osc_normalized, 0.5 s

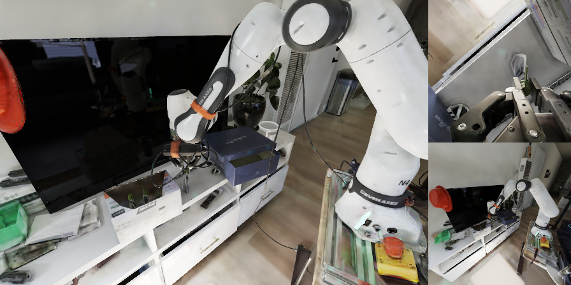R 622 76 115, -1 0 -100, 85 53 0, 17. Camera 198 597 682, 41 -74 -53, -86 -50 3

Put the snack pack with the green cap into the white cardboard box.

[0.000, 0.000, 0.272, -0.001, 0.000, 0.015, 1.00]
